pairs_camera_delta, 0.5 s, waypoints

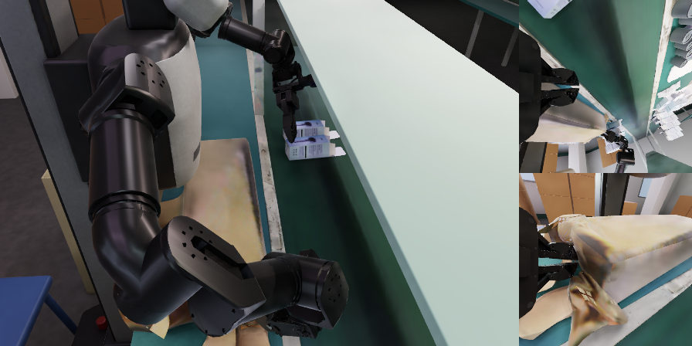R -71 299 872, -63 24 74, 62 72 29, 3. L 105 -111 1300, 6 96 -27, -44 -22 -87, 3. Camera 818, 0 -81 -58

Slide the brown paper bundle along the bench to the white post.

R: position x=-1 y=-6 z=+7 rotation rx=+0.2 ry=+0.0 rz=-0.1 grip=+1 | L: position x=+0 y=+0 z=+0 rotation rx=+0.0 ry=+0.0 rz=+0.0 grip=+1
